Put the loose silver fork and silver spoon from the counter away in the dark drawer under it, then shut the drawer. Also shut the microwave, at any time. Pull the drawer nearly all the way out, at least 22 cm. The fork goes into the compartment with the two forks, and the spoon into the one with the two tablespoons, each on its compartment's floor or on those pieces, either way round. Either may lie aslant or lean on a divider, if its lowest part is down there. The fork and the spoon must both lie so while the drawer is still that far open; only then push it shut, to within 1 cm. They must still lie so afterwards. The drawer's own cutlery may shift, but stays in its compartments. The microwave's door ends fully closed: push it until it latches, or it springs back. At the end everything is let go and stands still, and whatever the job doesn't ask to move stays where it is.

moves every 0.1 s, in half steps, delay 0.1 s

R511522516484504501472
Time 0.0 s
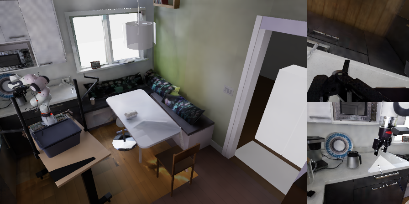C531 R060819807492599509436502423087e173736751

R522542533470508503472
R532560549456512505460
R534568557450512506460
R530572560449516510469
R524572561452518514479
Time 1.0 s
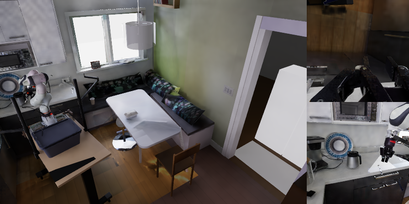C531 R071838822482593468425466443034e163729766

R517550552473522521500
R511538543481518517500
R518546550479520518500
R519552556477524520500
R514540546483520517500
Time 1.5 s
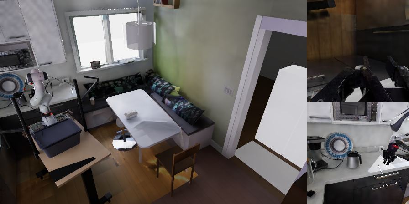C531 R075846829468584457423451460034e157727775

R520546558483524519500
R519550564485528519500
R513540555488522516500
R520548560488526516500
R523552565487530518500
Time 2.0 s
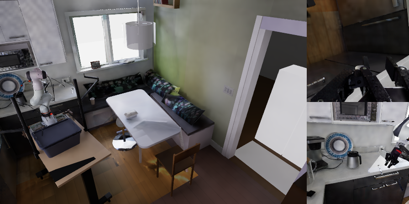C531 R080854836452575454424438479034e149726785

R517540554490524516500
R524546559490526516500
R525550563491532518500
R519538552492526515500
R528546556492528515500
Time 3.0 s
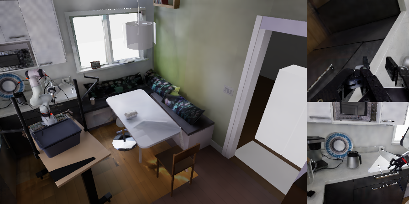C531 R089871854425559472435425516034e132731807

R531546554500532510500
R532550562500536510500
R525538553499528508500
R531546554501532506500
R534552559503538506500
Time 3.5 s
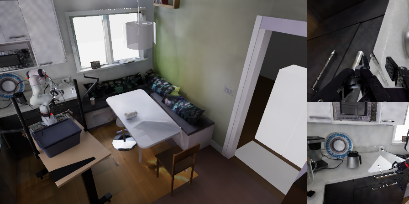C531 R094879862418555488444423531034e127737818

R524540549503530506500
R529546550503532504500
R532552556503536504500
R522542547503530504500
R526544544504530499500
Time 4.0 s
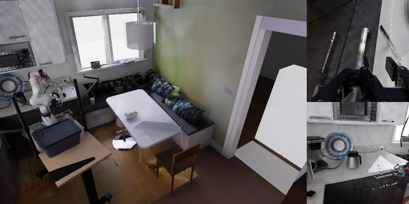C531 R100888871416554508453422543034e124743826

R526544544504530497500
R526542544504530497500
R518530534504520497500
R517528530504516497500
R515524528504516497500
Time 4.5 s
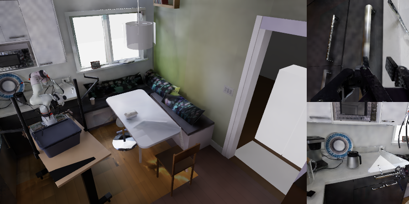C531 R105895877420555522461423550034e122748831

R515522528503516495500
R514522524503514495500
R512520522503512495500
R512518522503510495500
R511518520503510495500
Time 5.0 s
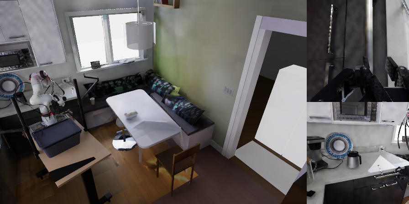C531 R107898880422556529465423554034e122750834

R513518520503510495500
R511514516503508495500
R506510513502506498500
R504508512
R502504510
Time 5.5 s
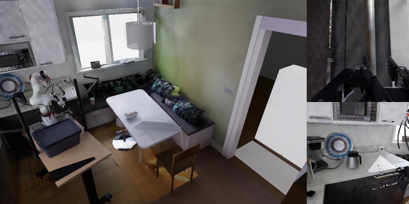C531 R109900882425557533467424555034e121752835

R502504510
R502502510
R501502508
R501502504
hold
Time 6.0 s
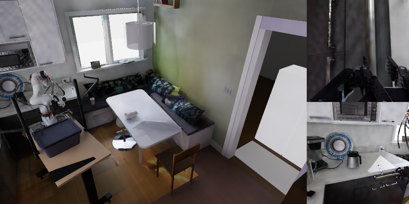C531 R109901883425557534467424556034e121752835

hold
hold
hold
R479516510
R457534519
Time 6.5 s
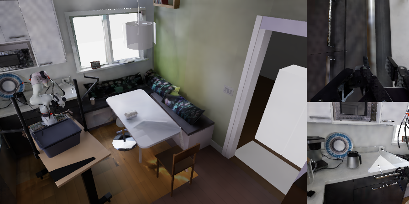C531 R109901883425557534467423555034e121752836

R451538520
R449546521
R453548520
R461542519
R466536516
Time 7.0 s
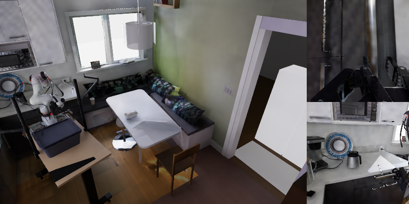C531 R100906887425556535468423555034e118757838

R476526512500498498492
R483520509500498498492
R500514490493498495492
R515510471488498490500
R530506446480500487500
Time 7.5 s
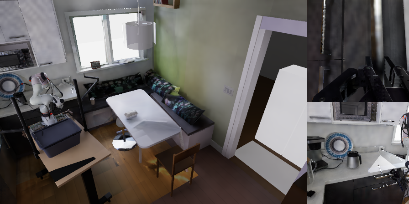C531 R097911888426557535467423555024e115760840

R543504420471500483500
R551504406468500481500
R563504388464498480500
R567504379462500478500
R571504375460500478500
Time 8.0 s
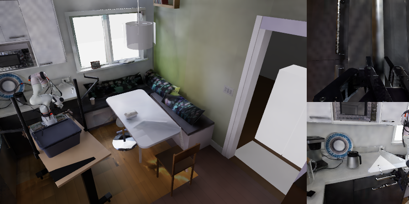C531 R102911881430566528461432562023e116756837

R571504375466500481500
R571504375471500485500
R571504375476500488500
R571504375478500489500
R571504375480500489500
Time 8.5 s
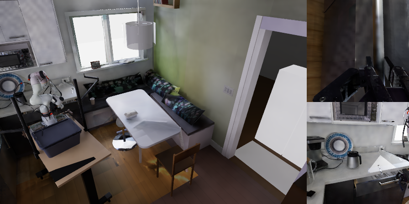C531 R112911865435574519457444570023e118751833

R569504375482498489500
R569502375484498490500
R571502375486496490500
R569502375487496492500
R559502393489496494500
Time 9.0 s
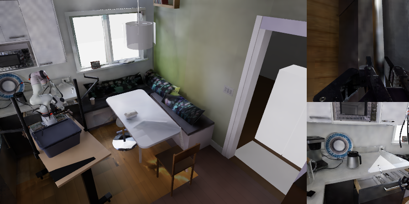C531 R122911849438577515456450574023e122749832

R548500409491498495500
R547482431491498495500
R500500500500500500500
R500500500
R496502503
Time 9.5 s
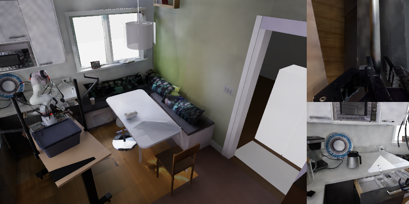C531 R125910844439578514455451575023e124748832

hold
hold
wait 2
R512486498495498497500
R524470496491496493500
R524444498484498487500
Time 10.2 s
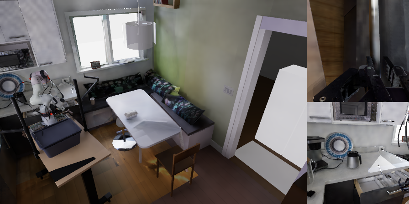C531 R126910844439578514454451575023e125747831

R521420505479502481500
R498402514478506479514
R477394518480508479514
R461410523483510483519
R457432521486510486510
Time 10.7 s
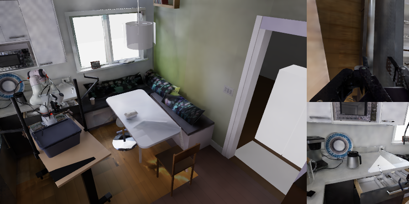C531 R131901847453588502447470579037e129737818

R462454514488508490508
R471470507488506490500
R482482499491506493500
R484490499491504493500
R484494501489504494500
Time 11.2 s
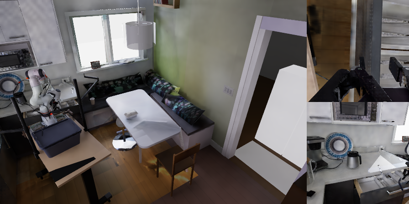C531 R126895851460592499447478582045e132731808

R483498505489504492500
R481500509488504490500
R481504509488504488500
R487504504490502489500
R492506501491502493500
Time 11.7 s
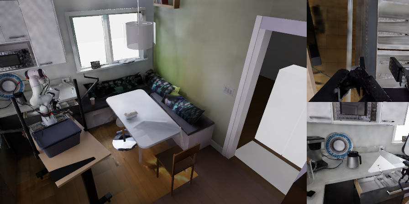C531 R124894853464593495447484583045e131731807

R495504497493502495500
R499504496493502497500
R499502494493502497500
R497502494493502497500
R497502496
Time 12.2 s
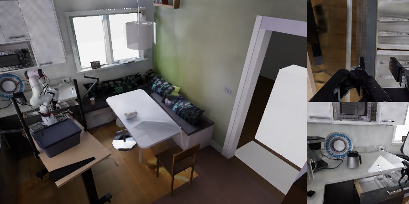C531 R124895853466594494447486584045e129732808

R498502498
R500500498
hold
hold
hold
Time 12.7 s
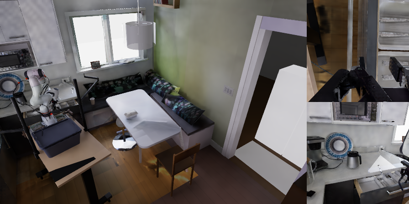C531 R124895853467594492447489584045e129732808

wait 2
R496498499
R496498499
R496516499
R498534498503502504500
R500544500502502502492
